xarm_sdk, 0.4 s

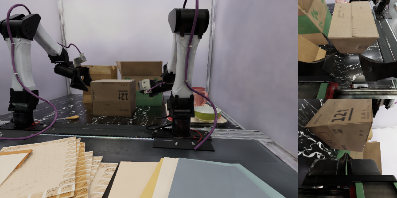R 277 -119 114, 25 93 -26, 21 21 96, 0. L 290 165 132, 5 -94 -33, -100 -4 -4, 86. Camera -557 -257 250, 97 12 -20, 12 -99 0
right.set_servo_cartesian([276.8, -118.8, 114.1, 105.0, -8.2, 162.9])
right.set_gripper_position(0)
left.set_servo_cartesian([289.6, 165.5, 132.3, -172.7, -70.4, -94.9])
left.set_gripper_position(840)

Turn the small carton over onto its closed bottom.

right.set_servo_cartesian([269.5, -102.8, 114.7, 103.4, -5.7, 167.6])
left.set_servo_cartesian([277.7, 148.0, 128.5, -179.6, -74.0, -89.9])
left.set_gripper_position(850)
